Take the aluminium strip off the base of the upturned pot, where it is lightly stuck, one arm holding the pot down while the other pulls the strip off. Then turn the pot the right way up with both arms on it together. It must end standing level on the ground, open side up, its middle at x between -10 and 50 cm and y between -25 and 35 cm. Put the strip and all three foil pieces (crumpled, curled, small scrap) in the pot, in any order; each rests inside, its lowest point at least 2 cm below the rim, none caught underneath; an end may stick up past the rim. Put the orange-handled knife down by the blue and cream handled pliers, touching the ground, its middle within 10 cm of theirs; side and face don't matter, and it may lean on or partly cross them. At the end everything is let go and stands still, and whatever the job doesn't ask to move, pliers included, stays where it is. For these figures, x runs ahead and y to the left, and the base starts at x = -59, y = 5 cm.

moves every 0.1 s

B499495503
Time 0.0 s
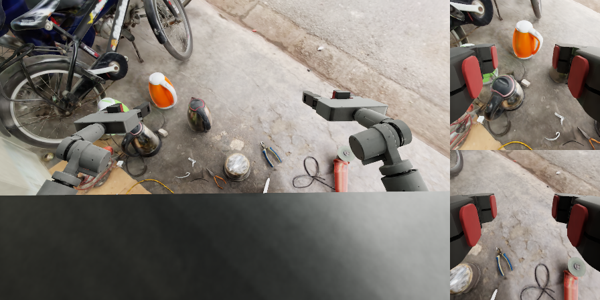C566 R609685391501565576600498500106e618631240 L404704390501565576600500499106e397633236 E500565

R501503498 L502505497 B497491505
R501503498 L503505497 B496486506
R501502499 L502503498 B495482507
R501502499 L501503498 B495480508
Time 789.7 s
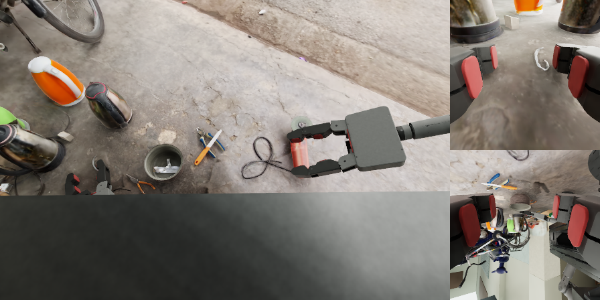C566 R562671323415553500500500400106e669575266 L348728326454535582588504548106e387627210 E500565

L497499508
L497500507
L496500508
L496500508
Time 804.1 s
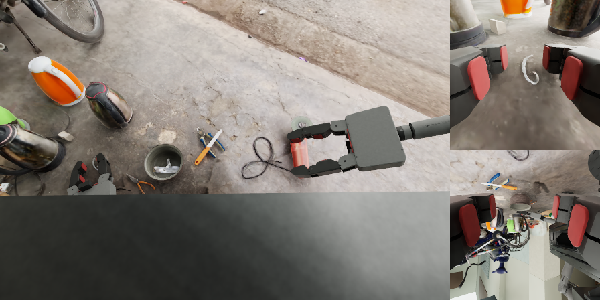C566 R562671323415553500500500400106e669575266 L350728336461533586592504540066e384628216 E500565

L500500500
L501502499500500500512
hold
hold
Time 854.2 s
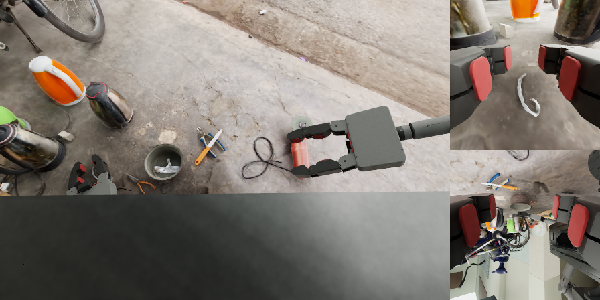C566 R562671323415553500500500400106e669575266 L349724334454532583588503548058e388628212 E500565

L500488498499500499540
L499495498499500499527
L499499499500500500514
L500500500500500500506
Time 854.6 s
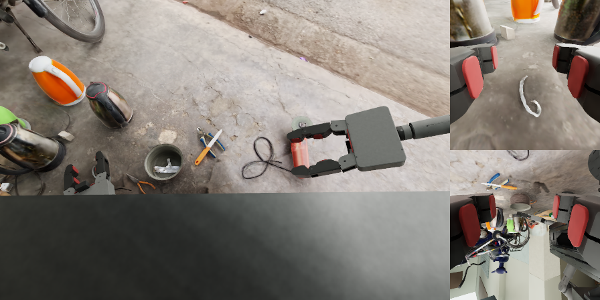C566 R562671323415553500500500400106e669575266 L349722333454534582588503547106e386626208 E500565

hold
hold
hold
hold
L500500500500500500495
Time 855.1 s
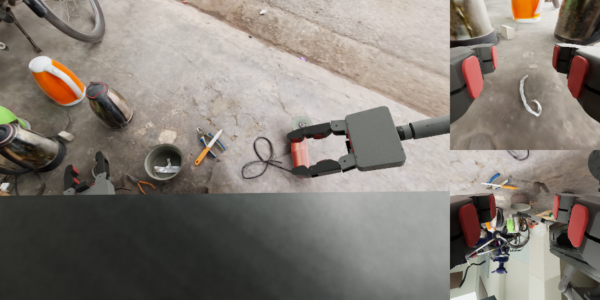C566 R562671323415553500500500400106e669575266 L349722333454534582588503548099e386626207 E500565

L500499500500500500495
L500499500500500500495
L500500500500500500495
L500500500500500500495
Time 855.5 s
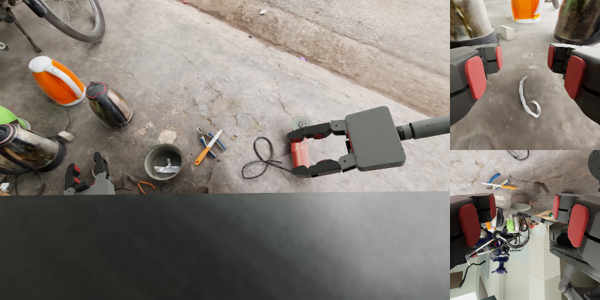C566 R562671323415553500500500400106e669575266 L349721333454534582588503548076e386626207 E500565

L500499500500500500495
L500500500500500500495
L500500499500500500495
L500500500500500500495
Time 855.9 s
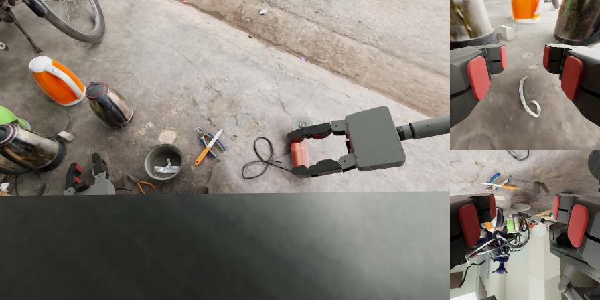C566 R562671323415553500500500400106e669575266 L349721333454534582588503548051e386626207 E500565

L500500501500500500495
L500500500500500500495
L500500500500500500495
L500500499500500500495
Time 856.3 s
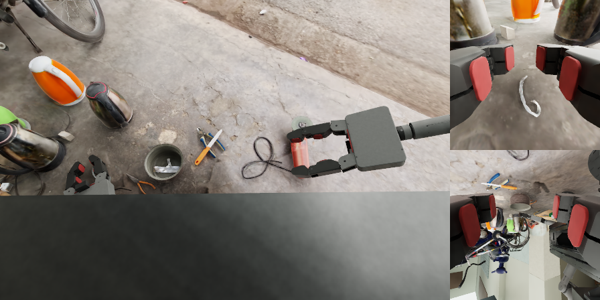C566 R562671323415553500500500400106e669575266 L349721333454534582588503548029e386626207 E500565

L500500500500500500495
L500500500500500500495
L500500500500500500495
L500500500500500500496
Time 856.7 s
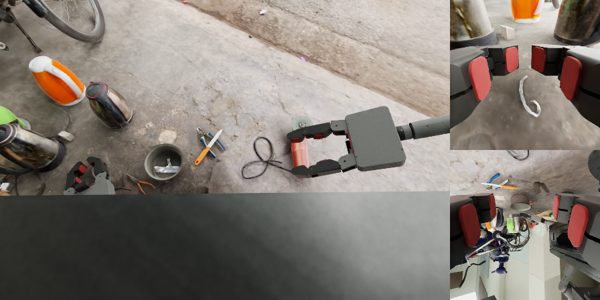C566 R562671323415553500500500400106e669575266 L349721333454534582588503547007e386626207 E500565

L500500500500500500495
hold
hold
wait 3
L502502496500499500540
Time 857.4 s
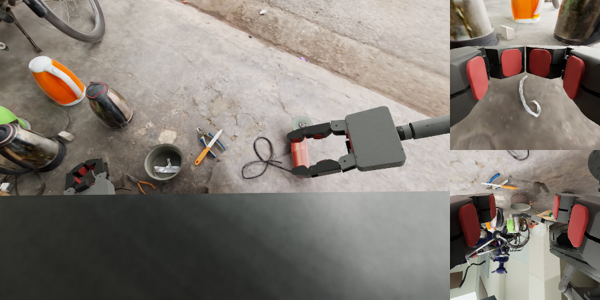C566 R562671323415553500500500400106e669575266 L349721332454534582588503548002e386626207 E500565

L503503494499499500540
L503504494499499500540
L502504494499499500540
L502503494499499500540
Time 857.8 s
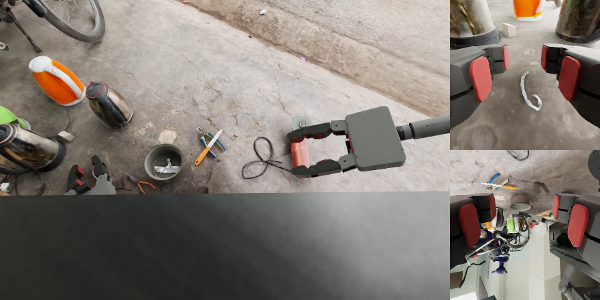C566 R562671323415553500500500400106e669575266 L350723330453535581587504549073e388626207 E500565

L502503495499500499535
L502503495499500499540
L502503495499499500513
L502502496
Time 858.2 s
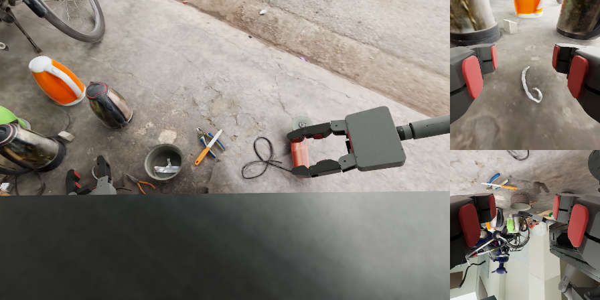C566 R562671323415553500500500400106e669575266 L350724328453536580587504550106e389626206 E500565

L502502497
L501502497
L501501497499500499500
L501501497
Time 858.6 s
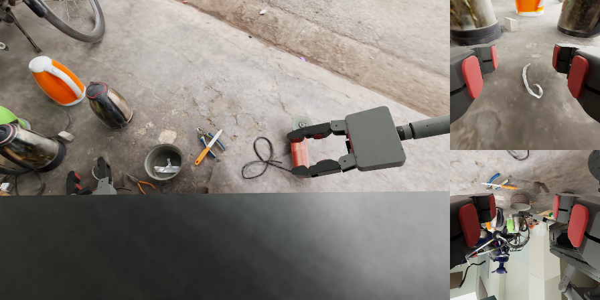C566 R562671323415553500500500400106e669575266 L351725327452537580587504550106e389626205 E500565

L501502497
L501502497
L501502497
L501502497499499500500
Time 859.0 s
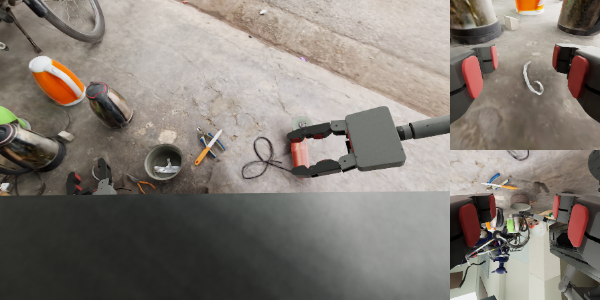C566 R562671323415553500500500400106e669575266 L351726326452537580587504550106e389625205 E500565

L502501497
L502502497
L501502498
hold
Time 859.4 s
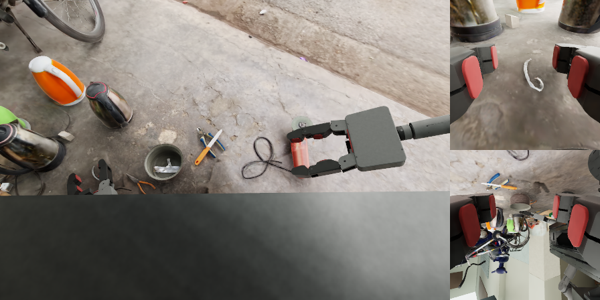C566 R562671323415553500500500400106e669575266 L352726325452538579586505550106e390625205 E500565

hold
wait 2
L500500501500499500462
L499500503499499499462
L499500504499500499519
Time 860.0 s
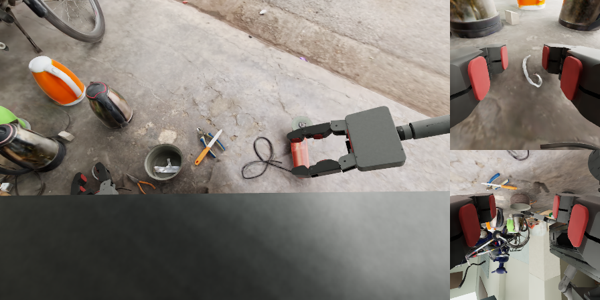C566 R562671323415553500500500400106e669575266 L353727324452540578586504551071e390625204 E500565

L499500503
L498501503500500500505
L498502503500500500516
L498502503
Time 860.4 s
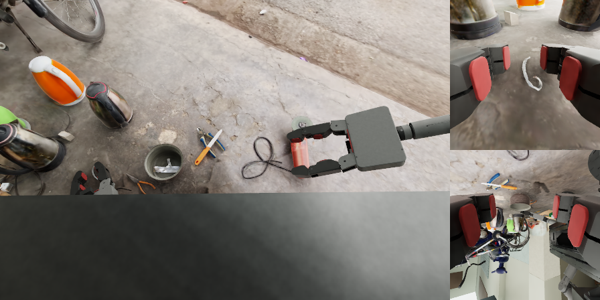C566 R562671323415553500500500400106e669575266 L352728325452540578586504550064e390626205 E500565

L499501502500500500505
L500501501500499500512
L500502499
L501502498500500500515
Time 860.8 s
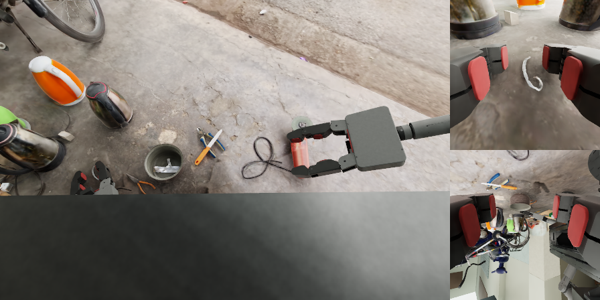C566 R562671323415553500500500400106e669575266 L351728326452540578586505551071e390626206 E500565

L501502498
L501502498
L501502498500500501511
L501501498
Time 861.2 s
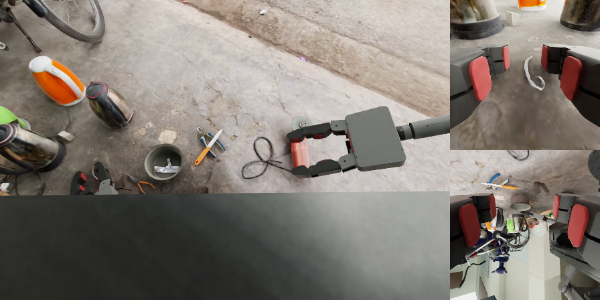C566 R562671323415553500500500400106e669575266 L351728325451539578586505551068e390626206 E500565

L501501499
L500501500500500499506
hold
hold
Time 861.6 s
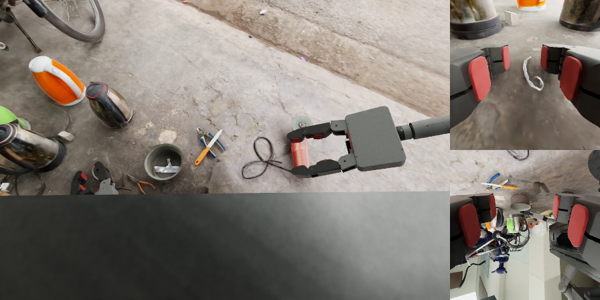C566 R562671323415553500500500400106e669575266 L351728326452539579586504551068e390626207 E500565

hold
L500500500500500500505
hold
L501501499
L501501497500500501496
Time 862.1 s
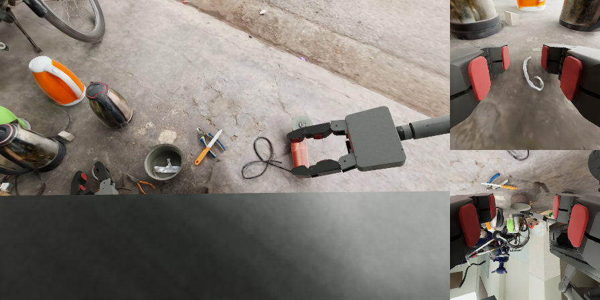C566 R562671323415553500500500400106e669575266 L351728326452538579586505551069e390626207 E500565

L501501496
L501501497499500500507
hold
hold
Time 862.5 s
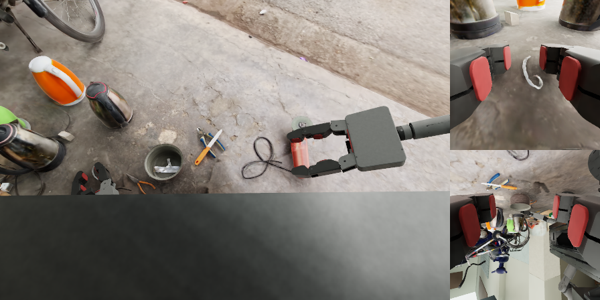C566 R562671323415553500500500400106e669575266 L352728325452539579586505551062e391626206 E500565

L500500500500500500507
hold
hold
hold
L500501499500500500495
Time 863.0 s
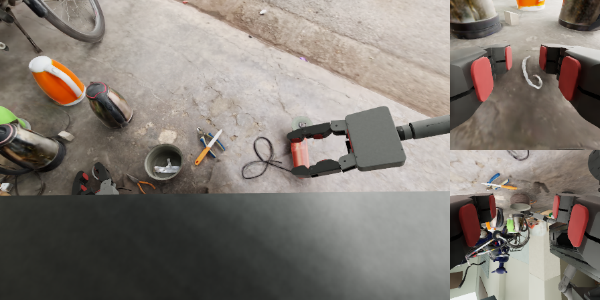C566 R562671323415553500500500400106e669575266 L352728325452539579586505551062e391626206 E500565

L500501498500500500495
L500500499500500500510
hold
hold
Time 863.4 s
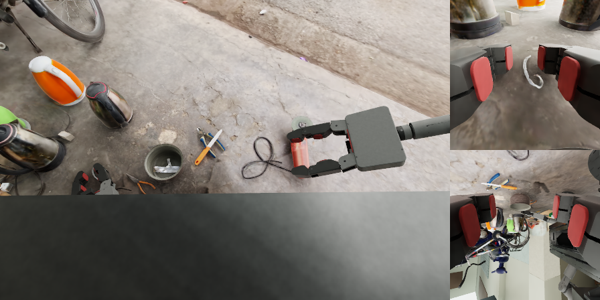C566 R562671323415553500500500400106e669575266 L352728325451538579586505551056e391626206 E500565

L500500500500500501505
hold
hold
hold
